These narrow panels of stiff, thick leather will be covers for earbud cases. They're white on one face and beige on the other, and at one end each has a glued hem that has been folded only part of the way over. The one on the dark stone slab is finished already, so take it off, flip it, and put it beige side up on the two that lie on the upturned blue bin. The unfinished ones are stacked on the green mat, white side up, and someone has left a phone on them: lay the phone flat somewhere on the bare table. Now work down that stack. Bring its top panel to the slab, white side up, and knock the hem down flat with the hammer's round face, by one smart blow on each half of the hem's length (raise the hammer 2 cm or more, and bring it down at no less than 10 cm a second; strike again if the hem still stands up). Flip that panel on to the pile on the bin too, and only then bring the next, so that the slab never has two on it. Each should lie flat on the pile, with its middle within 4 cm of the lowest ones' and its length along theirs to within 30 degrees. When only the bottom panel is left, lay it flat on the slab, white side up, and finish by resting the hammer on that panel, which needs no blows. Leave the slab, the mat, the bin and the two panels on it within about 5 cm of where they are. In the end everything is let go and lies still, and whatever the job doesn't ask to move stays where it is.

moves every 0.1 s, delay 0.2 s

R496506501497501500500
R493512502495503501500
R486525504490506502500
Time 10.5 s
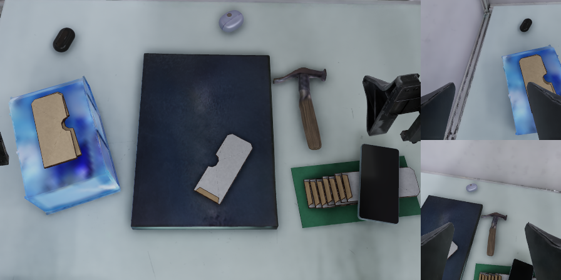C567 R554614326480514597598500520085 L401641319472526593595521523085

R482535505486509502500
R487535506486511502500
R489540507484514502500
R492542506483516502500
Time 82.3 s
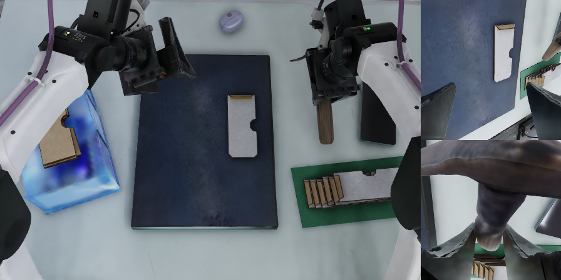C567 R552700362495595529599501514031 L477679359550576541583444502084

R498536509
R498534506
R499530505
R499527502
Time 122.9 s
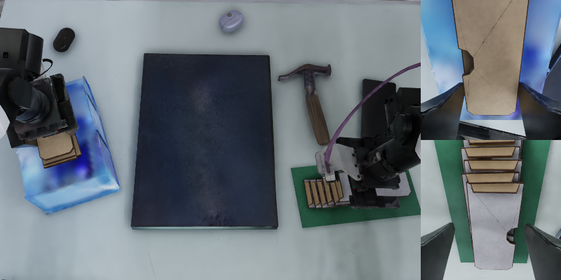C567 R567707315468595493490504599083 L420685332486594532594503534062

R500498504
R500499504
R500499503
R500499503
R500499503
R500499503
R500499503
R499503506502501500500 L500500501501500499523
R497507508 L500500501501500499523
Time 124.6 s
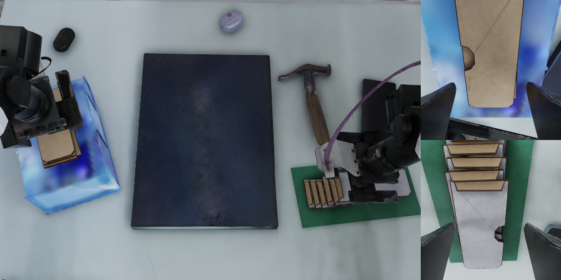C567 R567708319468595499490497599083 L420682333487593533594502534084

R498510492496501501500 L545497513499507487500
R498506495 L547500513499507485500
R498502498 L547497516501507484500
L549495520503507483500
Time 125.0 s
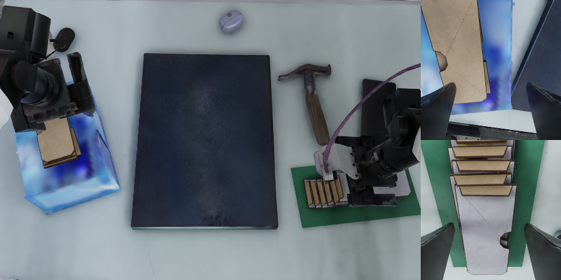C567 R567710318468595496490501599083 L429677338496593537596493528084

L552495523504507483500
L554496526505507482500
L554496526506507482500
L554496527506507482500
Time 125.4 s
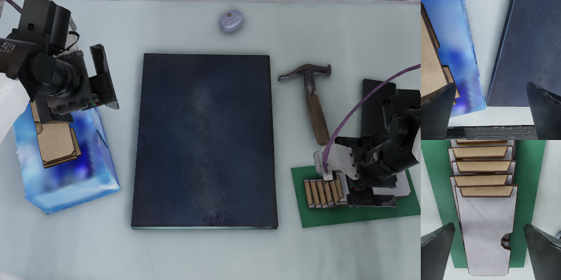C567 R567711318468595496491501600083 L441677342510592537596480522084

L555496527506507482500
L555496528507507481500
L542496522505506485500
L538496520505505486500
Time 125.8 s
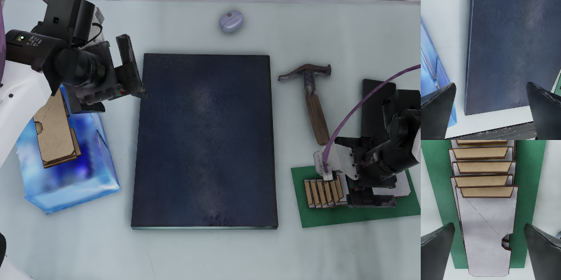C567 R567711317468595496491501600083 L455678348525589539593467515084

L535495519505505487500
L536495518505505487500
L535495516505506488500
L531495514504505490500
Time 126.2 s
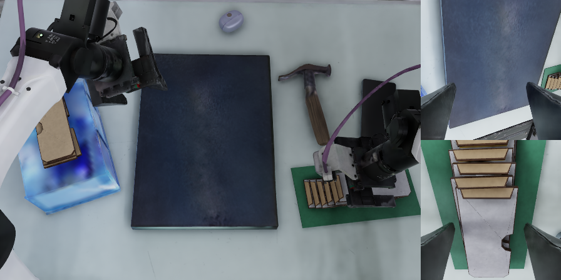C567 R567711317468595496491501600083 L463679353535585540590457511084

L526493513504504491500
L523493512504504492500
L521494510503503492500
L521495509503503493500
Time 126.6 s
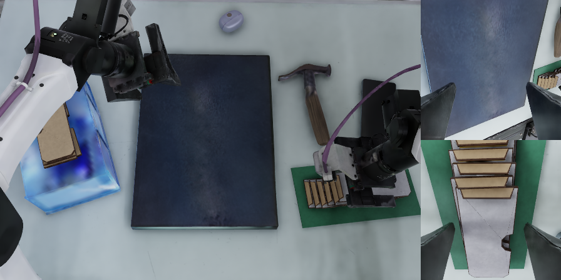C567 R567711317468595496491501600083 L469680355541581541587452507084

L521495509503504493500
L521495509503504493500
L519494508503504493500
L516494507503503494500
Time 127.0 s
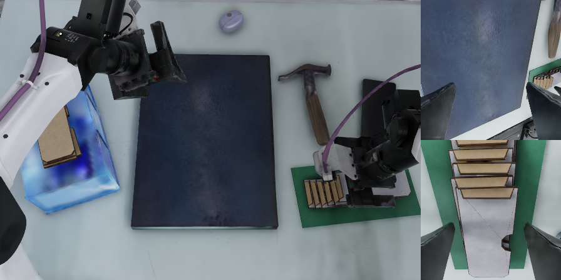C567 R567711317468595496491501600083 L472680357544580541586449506084

L513494505502503495500
L512494504502502496500
L512495504502502496500
L511496504502502496500
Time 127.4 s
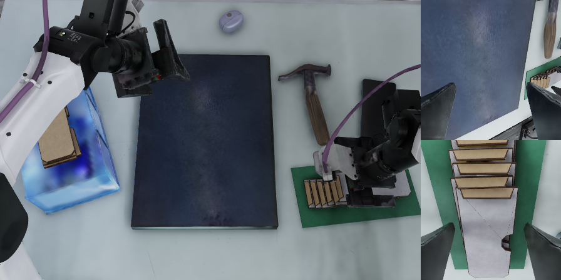C567 R567711317468595496491501600083 L473680358546578541585447505084

L510496503502502497500
L507497503501502498500
L503498502
hold
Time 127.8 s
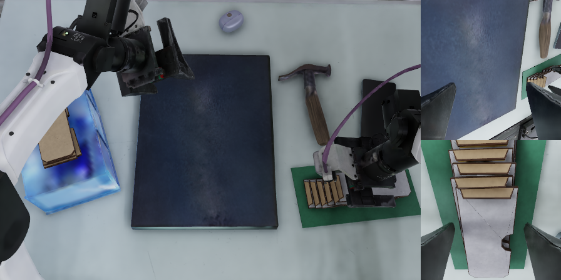C567 R567711317468595496491501600083 L476679358549577542584445503084

hold
L498501499
L498501499
L498501499
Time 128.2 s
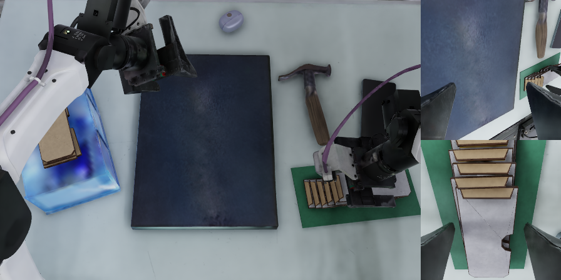C567 R567711317468595496491501600083 L477678359550576542583444502084

L499501499
L498501499
L499501499
L499501499
L499501499
R500500499500500500466 L499501499
R500500499500500500466 L499501499
R500500499500500500476 L499501499
R500500499500500500489 L499501499
R500500499500500500489
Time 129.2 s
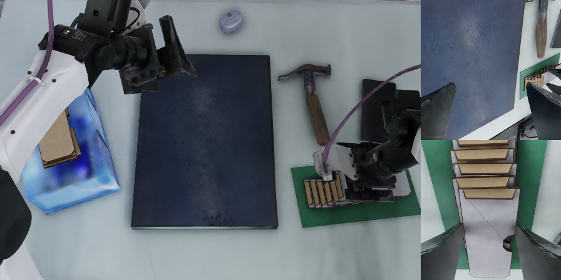C567 R567711317468594495491502600062 L477678359550576542583444502084

R500500499500500500489
R500495499
R500489499
R497480502500503500490
R493472505500506500490
R485470516502512499490
R478472524503519499490
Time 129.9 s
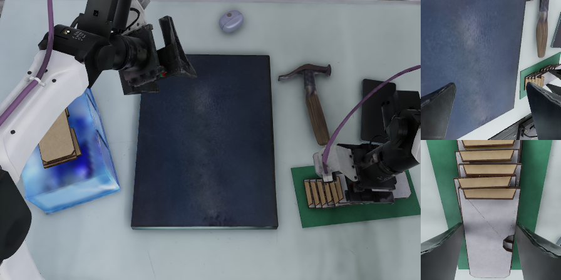C567 R566710316467594494491504600062 L477678359550576541583444502084

R472478529503525500490
R470484532502529500490
R470487537503533500490
R470491540503534499490
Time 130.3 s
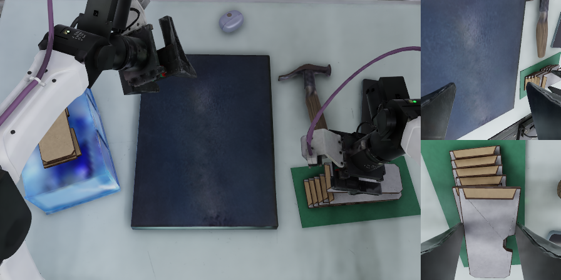C567 R559704320468595497504504600062 L477678359550576541583444502084

R471493541503535499490
R472492543504535498490
R471491545505535498490
R471490546505535498490
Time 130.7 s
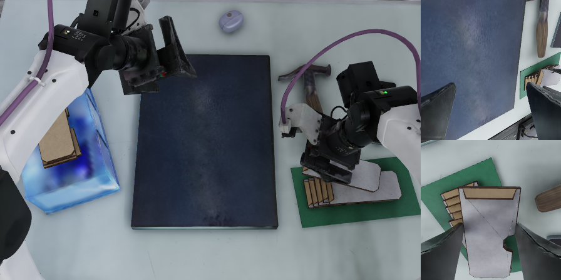C567 R549703327469595504530506595062 L477678359550576541583444502084

R471491545506536498490
R472492544506536499490
R472494543506536499490
R472495544506535499490
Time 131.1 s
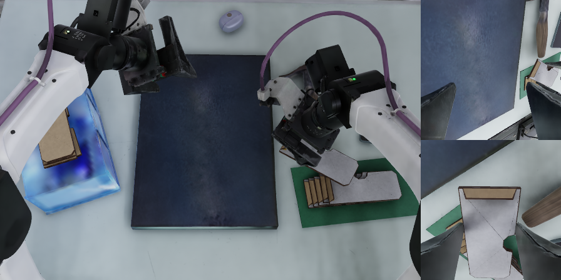C567 R539702335473596511555506583062 L477678359550576541583444502084

R472495545507535499490
R472495544507535499490
R472495543507535499490
R472495543507535499490
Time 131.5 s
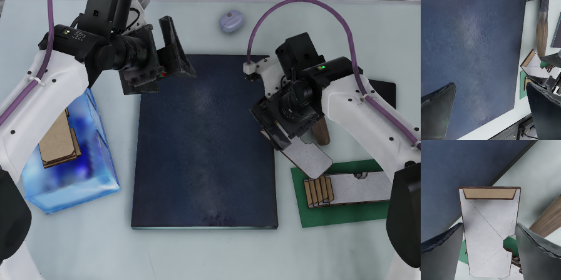C567 R530703344479596517577505564062 L477678359550576541583444502084

R473495541506535498490
R474496538505535498490
R476497536505535498490
R478497533505533497490
